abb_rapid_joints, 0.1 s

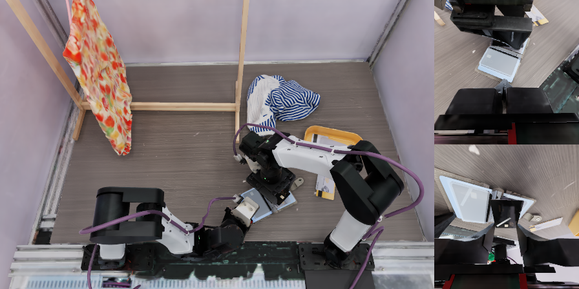R joints 42 97 56 -52 6 -3, 181 -163 37, 3 -10 -99, 71 -70 9, 53. L joints -88 106 30 44 -40 -24, 112 -67 19, 66 -62 -42, -67 -74 5, 0. Camera -172 0 960, 50 2 -87, 0 -100 -3
T_ROB_R: MoveAbsJ [42.2,96.5,55.7,-51.6,6.1,-2.5], vmax, fine, tool0;
T_ROB_R: g_MoveTo 53.2;
T_ROB_L: MoveAbsJ [-87.7,106.3,30.4,43.5,-40.0,-24.4], vmax, fine, tool0;
T_ROB_L: g_MoveTo 0.0;

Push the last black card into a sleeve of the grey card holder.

T_ROB_R: MoveAbsJ [43.0,96.8,55.3,-50.7,6.3,-1.7], vmax, fine, tool0;
T_ROB_R: g_MoveTo 49.5;
T_ROB_L: MoveAbsJ [-87.8,106.5,30.3,40.4,-38.8,-24.5], vmax, fine, tool0;
